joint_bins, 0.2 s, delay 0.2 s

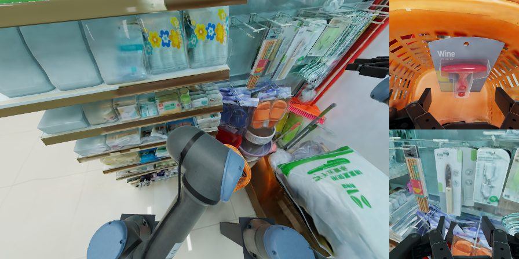R joints -126 -99 -92 -37 153 -46, 550 -557 1335, 77 54 -34, 57 -82 0, 53. L joints -128 -145 -123 27 80 16, 345 -216 690, 27 -44 -86, -84 -54 1, 87. Camera 70 7 1602, 56 2 -83, 3 -100 -1

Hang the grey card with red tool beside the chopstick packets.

128 128 128 128 128 128 158 128 128 128 128 128 128 255
